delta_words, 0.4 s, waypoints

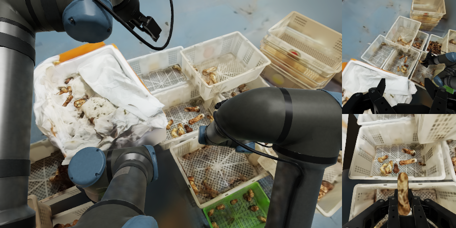R 232 946 514, -25 91 33, 91 10 40, 26. L -77 394 527, 29 88 38, 79 1 -61, 88. Camera 1250, 0 85 52, 100 0 0

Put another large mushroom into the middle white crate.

R right 6 up 54 away 78 tipaway 9 cw 6 tipleft 1 open 1 L right 0 open 1
